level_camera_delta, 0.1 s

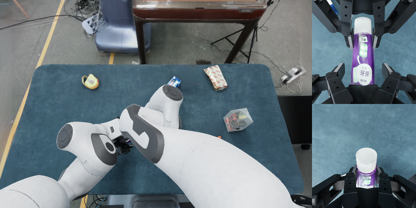R -75 756 178, -39 91 -17, 39 0 -92, 31. L -124 765 156, 38 91 17, 40 0 -92, 70. Camera 874, 0 92 39, 100 0 0

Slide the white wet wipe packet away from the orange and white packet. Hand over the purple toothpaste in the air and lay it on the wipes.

R500500500500500500469 L500500500500500500460
